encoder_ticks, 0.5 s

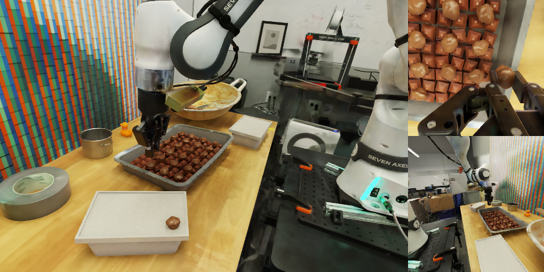R joints 10 24 14 -119 -9 145 26, 541 244 102, 2 2 -100, -8 100 2, 20. Camera 213 680 414, 35 -83 -43, -90 -43 9
2163,2324,2209,692,1946,3693,2339,20

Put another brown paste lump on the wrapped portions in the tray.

2095,2409,2195,818,1931,3631,2151,20
